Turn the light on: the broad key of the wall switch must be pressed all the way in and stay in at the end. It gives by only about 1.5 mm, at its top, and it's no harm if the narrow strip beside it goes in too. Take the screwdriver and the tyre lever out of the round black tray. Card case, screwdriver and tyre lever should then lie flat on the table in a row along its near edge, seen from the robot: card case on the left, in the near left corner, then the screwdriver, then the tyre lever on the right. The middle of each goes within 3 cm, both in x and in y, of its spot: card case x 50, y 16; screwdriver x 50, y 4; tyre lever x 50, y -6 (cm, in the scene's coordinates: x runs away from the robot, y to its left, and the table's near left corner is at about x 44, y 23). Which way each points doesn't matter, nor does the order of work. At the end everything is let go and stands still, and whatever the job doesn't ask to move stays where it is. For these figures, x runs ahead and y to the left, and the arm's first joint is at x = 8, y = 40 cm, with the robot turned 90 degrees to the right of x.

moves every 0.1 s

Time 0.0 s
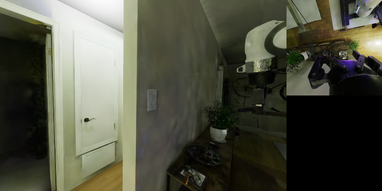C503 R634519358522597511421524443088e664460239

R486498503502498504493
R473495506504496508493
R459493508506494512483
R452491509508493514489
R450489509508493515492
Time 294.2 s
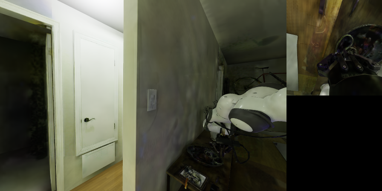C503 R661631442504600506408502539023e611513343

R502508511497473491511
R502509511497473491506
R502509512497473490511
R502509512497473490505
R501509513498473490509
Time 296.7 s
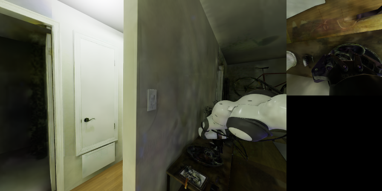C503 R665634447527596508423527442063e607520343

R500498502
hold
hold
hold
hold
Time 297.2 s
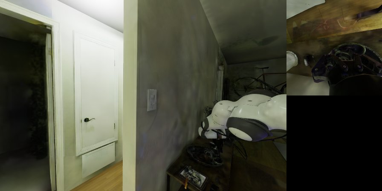C503 R665633448527596509423527443063e608520343

hold
hold
R500501498497502498500
R500501498494504496500
R500500497489506492500
R502499498486506488500
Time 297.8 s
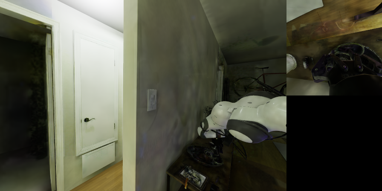C503 R664634447529596502420525445063e608523344

R503499499485507486500
R504500500484507485500
R506501502486506486500
R508500503488505487500
R509500505493503490500
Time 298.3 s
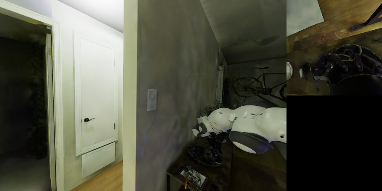C503 R663634445540590483419526448063e612532346

R508498505496501493500
R507496504498500495500
R506494503498500496500
R505493502498500496500
R505492502499500496500
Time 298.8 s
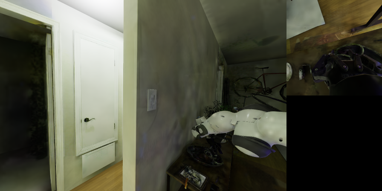C503 R664635446543588481419527448063e616536347

R505494501
R503496500
R502499499
hold
hold
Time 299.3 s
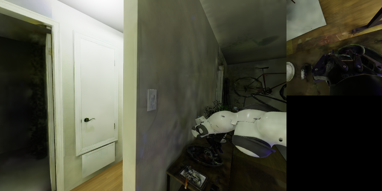C503 R665633446545587480420529447063e616536347

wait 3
R501502501504500504508
R503505501508500508508
R505509502514500513513
R504511500518500518508
R500510495517500518510
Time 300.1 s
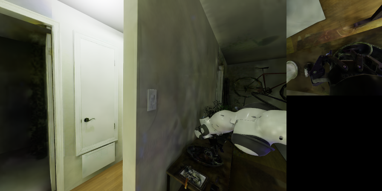C503 R668636450540591490418530451079e615535347

R496508490514500517505
R491508488510499513500
R488510488507499511500
R488507489505499508500
R489508491504499506500
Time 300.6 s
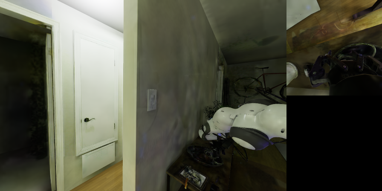C503 R669641449528596500414525455083e614530347

R491507493504499505500
R491507494504499505500
R492508494504498505500
R493509495504498505500
R494509495505498505500
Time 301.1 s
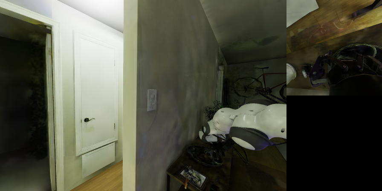C503 R668644448526597502414524455083e613530347

R495507496504499505500
R496505496504499504500
R496502497503499503500
R496501497503498503500
R496501497503498503500
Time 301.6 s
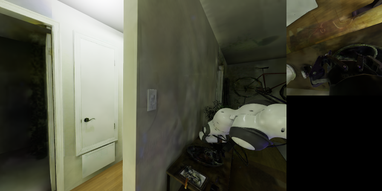C503 R668645448525597503414524456083e613530347

R496501497503498503500
R497500496502499503500
R497498495
R498497496
R499497497
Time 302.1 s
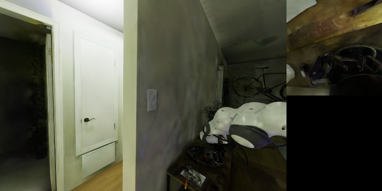C503 R667646447522597505413522455083e613528346

R499498499
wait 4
R501502501
R502502501
R502502501
R502502501
R502502501
R502503501
R502504501
R502506501
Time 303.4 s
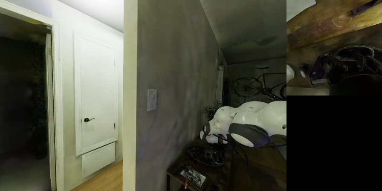C503 R666646447522597505413522455083e613527346

R502506502
R501506503
R501508503
R501509503
R502510503
R502510503
R502510503
R502509502
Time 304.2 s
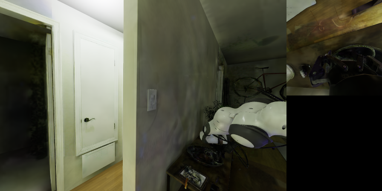C503 R666646447522597505414522455083e613528346

R503509502
R503509502
R503509501
R503508501
R503507500
R504506498
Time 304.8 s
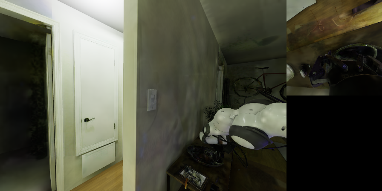C503 R666647448522597506414522455083e613529347

R503505497
R503505497
R503504496
R503504496
R503504496
R503504496
R503504496
R503504496
R503504496
R504504497
R504503497
R505503498
R505502499
R506501499
R506501500
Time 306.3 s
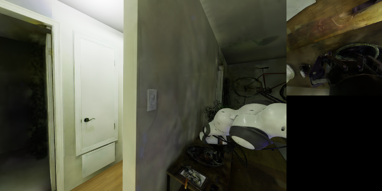C503 R667647449522597506413522456084e614530347

R506501500
R505500501
R504500500
R504500500
R503500500
R503500500
R503500500
R503500500
R503500500
R503500500
R503500500
R503500500
R503500500
R503500500
R503500500
R504500500
R505500501
R505499501
R506499501
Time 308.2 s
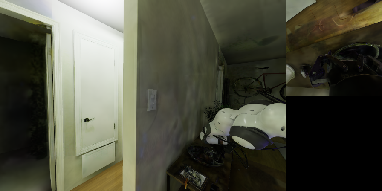C503 R668647449522597506413522456084e615530347

R506499501
R506499501
R506499501
R506498501
R506498501
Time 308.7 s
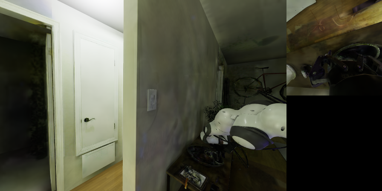C503 R669647449522597506413522456084e616530347

R506498501
R505498501
R504498501
R503498501
R503498501
R503498501
R503498501
R503498501
R503498501
R503498501
R503498501
R503498501
R503498501
R503498501
R502500500497499503500
R501502499496500507500
R500502499496500508500
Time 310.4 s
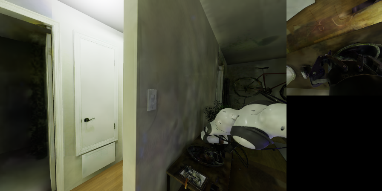C503 R669648450520598505412520457084e617530348

R499501498496500508500
R497500498497499506493
R495499497498499504493
R494498497498498503492
R493499496498498503500
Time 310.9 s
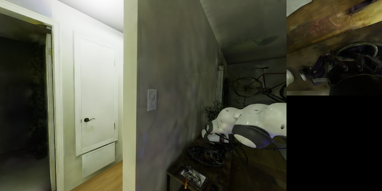C503 R669647450516599504411516457076e620530349

R491499495498498502500
R490499496498498502500
R489499496498498502500
R487499496498498502500
R486499496498498502500
R484499496498498502500
R483499496498498502500
R482499496498498502500
R482499496498498502500
R482499496498498502500
R482499496498498502500
R482499496498498502500
R482499496498498502500
R482499496498498502500
R482499496498498502500
R482499496498498502500
R482499496498498502500
R482499496498498502500
R482499496498498502500
R482499496498498502500
R482499496498498502500
R483498496498498502500
R483497496498498502500
R484496496498498502500
R485495497498498502500
R485495497498498502500
R485495497498498502500
R485495497498498502500
R485495497498498502500
R485495497498498502500
R485495497498498502500
R485495497498498502500
R485495497498498502500
R485495497498498502500
R485495497498498502500
R485495497498498502500
R485495497498498502500
R485495497498498502500
R488494497498498502500
R491494497498498502500
R494493497498498502500
R497493498498498502500
R497490497498498502500
R497488497498498502500
R497486497498498502500
R497484497498498502500
R497484497498498502500
R497484497498498502500
R497484497498499502500
R497484497498499502500
R496484497498499502500
R496486497
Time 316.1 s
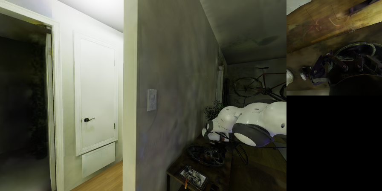C503 R669645450514599503411514456076e620529349

R496490497
R500500500
R500500500500500500500
R500503501
R500503501
R500502501
R500502501
R499493500
R499483499
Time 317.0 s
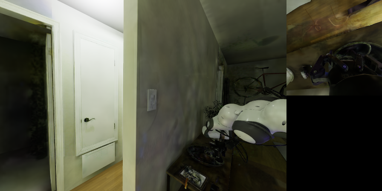C503 R669642449513599502411512456076e620526348

R497477497501501500500
R495474494501502500500
R493481492501509501492
R493489492501516502492
R494495492502523503487
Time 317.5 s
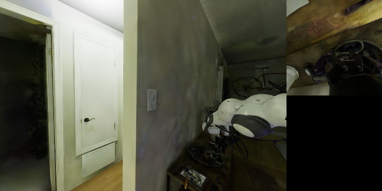C503 R667635448511599502408511463066e618520347

R494499494503527503492
R493500495504529504487
R491500496505530504492
R490499496505530504487
R489498496505530504492
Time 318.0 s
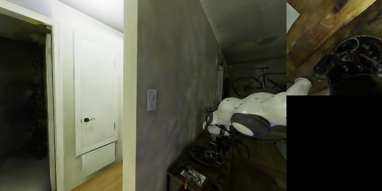C503 R665635446507600503401507492049e617518346

R489498496505530504487
R490498497506531504492
R491498497506531504487
R492497498506531504493
R493497498506531503487
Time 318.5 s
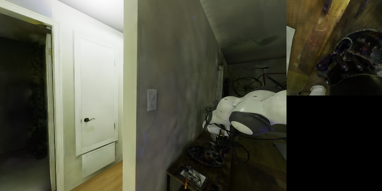C503 R661634443502600504404501529027e613516345

R493497499507531503493
R493497500507531503487
R494498500507531502493
R495498500507531502487
R496498501507531502492
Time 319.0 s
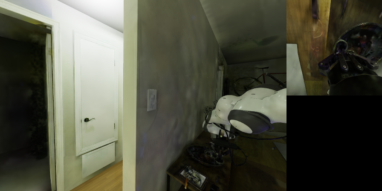C503 R657634441499600508420494560008e610513343

R498498502507528502490
R499498503506524501495
R499504503505517500500
R499511503504511499500
R499517504504507499500
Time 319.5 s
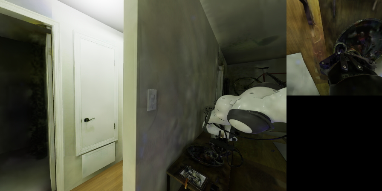C503 R655635439498599510434491575000e607513341

R500522506504505499500
R501525507504505499500
R502526508504504498500
R502521510504504498500
R501516511504503498500
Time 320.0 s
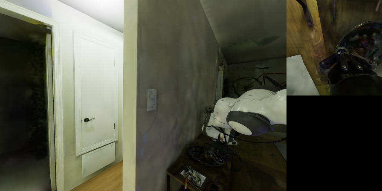C503 R653641437497599510436491576000e607515342

R499511513504503498500
R497509513504503498500e494515501
R494509512504503498500
R492509512504503498500
R492509511503503498500
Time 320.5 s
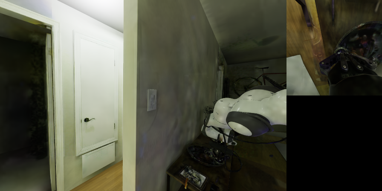C503 R651641437497599510436490576000e606515341

R492508511503503498500
R492508511503503498500
R492508510503503498500
R494508510503503498500
R496508510503504498500
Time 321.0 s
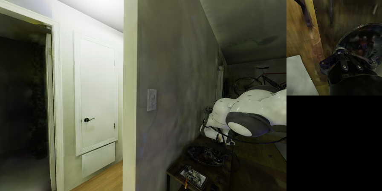C503 R648641437496599510435490576000e605515341

R498508510503504498500
R499507510503504498500
R500507510503503498500
R500507510503503498500
R500507510503503497500
